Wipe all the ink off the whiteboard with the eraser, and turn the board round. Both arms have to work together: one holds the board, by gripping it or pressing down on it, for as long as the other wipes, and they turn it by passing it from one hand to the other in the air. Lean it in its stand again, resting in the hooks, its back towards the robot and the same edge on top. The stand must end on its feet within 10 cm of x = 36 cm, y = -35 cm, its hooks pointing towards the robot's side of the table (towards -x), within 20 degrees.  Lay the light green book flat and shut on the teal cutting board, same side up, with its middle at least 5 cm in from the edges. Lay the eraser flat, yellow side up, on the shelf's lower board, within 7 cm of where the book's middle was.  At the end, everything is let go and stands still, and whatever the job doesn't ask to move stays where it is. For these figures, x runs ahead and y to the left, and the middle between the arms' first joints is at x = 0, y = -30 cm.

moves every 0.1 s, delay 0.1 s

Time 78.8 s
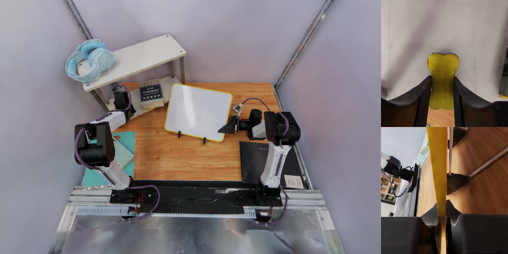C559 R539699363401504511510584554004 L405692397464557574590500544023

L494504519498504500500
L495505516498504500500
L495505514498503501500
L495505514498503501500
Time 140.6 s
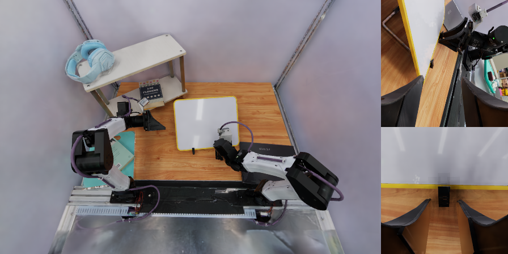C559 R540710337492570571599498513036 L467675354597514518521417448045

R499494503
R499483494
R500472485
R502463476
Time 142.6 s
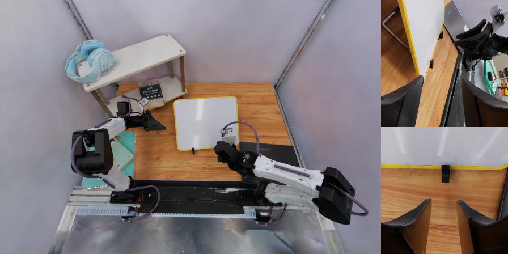C559 R540696329493569572599498512036 L467675354597514518521417449045

hold
hold
hold
hold
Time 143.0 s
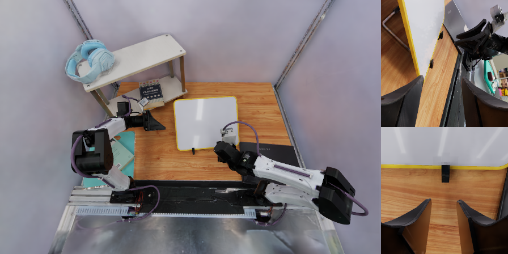C559 R540696329493569572599498512036 L467675354597514518521417449045

hold
hold
hold
hold
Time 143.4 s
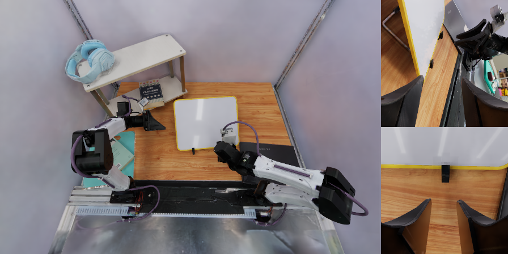C559 R540696329493569572599498512036 L467675354597514518521417449045

done
